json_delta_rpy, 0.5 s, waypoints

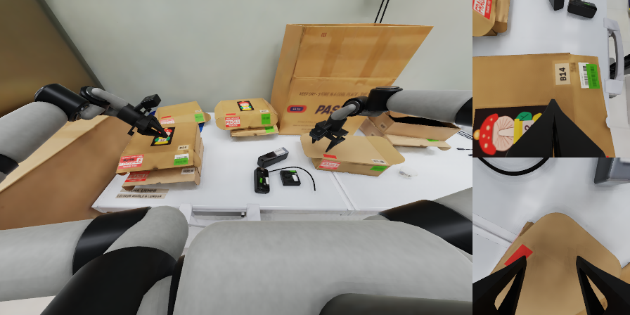R 508 -314 103, -3 4 -100, 87 50 0, 65. L 461 326 195, 7 -63 -77, -100 -10 -1, 0. Base. Camera 63 60 488, 70 0 -72, 0 -100 0

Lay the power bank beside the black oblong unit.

{"right": {"rotation": {"roll": 0.0, "pitch": -0.1, "yaw": 0.0}, "grip": 0.73}, "left": {"position": {"x": 0.0, "y": -0.3, "z": 0.1}, "rotation": {"roll": 0.1, "pitch": 0.0, "yaw": -0.1}}, "base": {"forward": 0.2, "left": 25.1, "turn_left": 0.0}}
